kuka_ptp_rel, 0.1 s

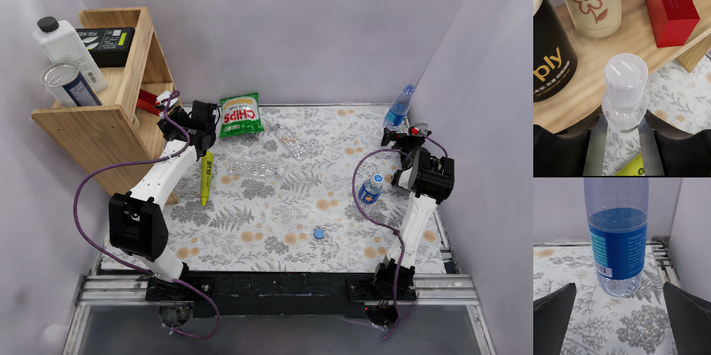R joints -22 144 71 83 -21 4, 577 -469 66, 99 -1 15, -1 -100 0, 89. L joints -17 94 81 -32 -65 -40, 414 336 257, 53 80 -29, 83 -56 -2, 31. Camera -167 29 961, 51 1 -86, 0 -100 -1

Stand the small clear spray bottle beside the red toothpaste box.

R: GRIP(89.6)
L: PTP_REL {A1 -0.03, A2 0.07, A3 0.08, A4 -0.03, A5 -0.01, A6 -0.03}
L: GRIP(0.0)
